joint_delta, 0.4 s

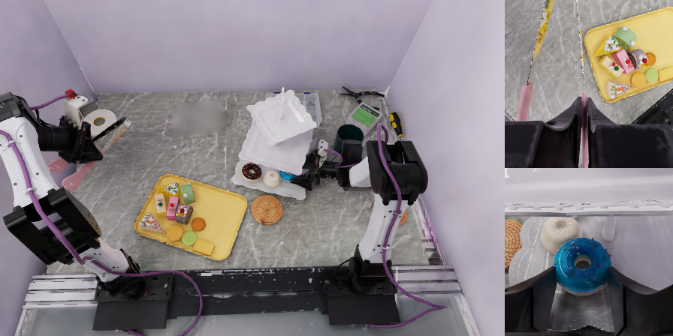R joints -1 114 38 37 -72 -36, 346 -159 39, 26 95 -19, 96 -27 -2, 58. L joints 33 89 94 -86 43 63, 279 376 257, 47 -52 -72, -60 -78 17, 5. Camera -192 7 941, 52 -3 -85, -3 -100 2

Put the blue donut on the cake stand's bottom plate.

R502500503509522502460 L500500500500500500495
